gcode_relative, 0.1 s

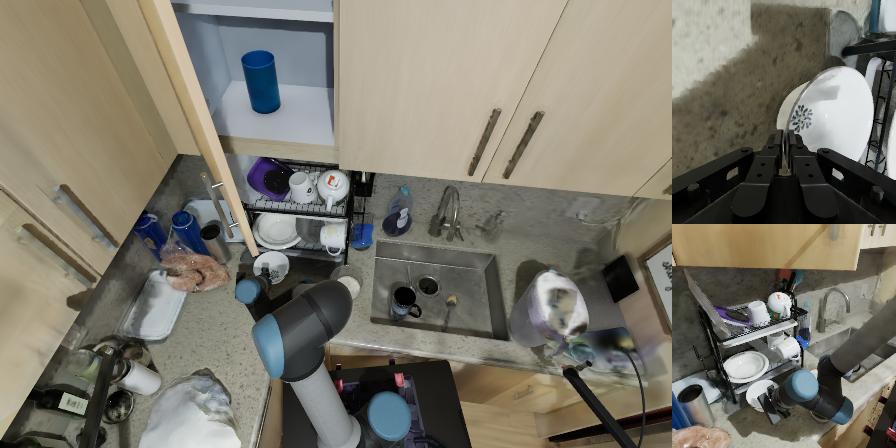R 454 436 74, 53 0 -85, 85 0 53, 5. Camera -156 133 1300, 60 4 -80, 6 -100 0

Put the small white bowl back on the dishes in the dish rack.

G91 G1 X-4.5 Y-0.1 Z4.1 A0.0 B0.0 C0.0 S0.2
